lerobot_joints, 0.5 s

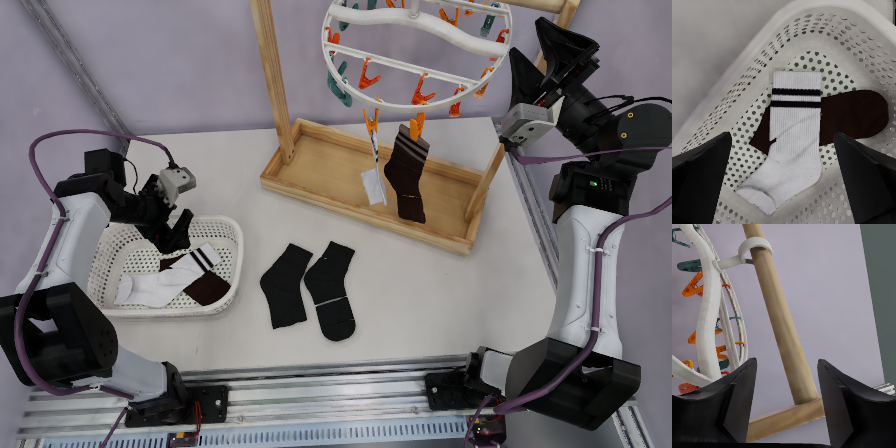R joints -22 73 76 30 -59 -59, 366 -313 540, 71 64 30, -22 -21 95, 51. L joints 10 90 76 -57 28 55, 336 312 148, 37 -42 -83, -76 -65 -1, 85. Camera -126 -29 888, 52 -1 -85, -5 -100 -2
{"right_j1.pos": -22.0, "right_j2.pos": 72.7, "right_j3.pos": 76.5, "right_j4.pos": 30.5, "right_j5.pos": -59.0, "right_j6.pos": -58.8, "right_grip.pos": 60, "left_j1.pos": 10.3, "left_j2.pos": 90.0, "left_j3.pos": 75.7, "left_j4.pos": -56.8, "left_j5.pos": 28.4, "left_j6.pos": 55.0, "left_grip.pos": 99}

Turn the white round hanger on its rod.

{"right_j1.pos": -29.2, "right_j2.pos": 76.9, "right_j3.pos": 75.1, "right_j4.pos": 24.1, "right_j5.pos": -71.6, "right_j6.pos": -66.0, "right_grip.pos": 61, "left_j1.pos": 10.4, "left_j2.pos": 89.6, "left_j3.pos": 75.4, "left_j4.pos": -58.2, "left_j5.pos": 30.1, "left_j6.pos": 56.0, "left_grip.pos": 100}
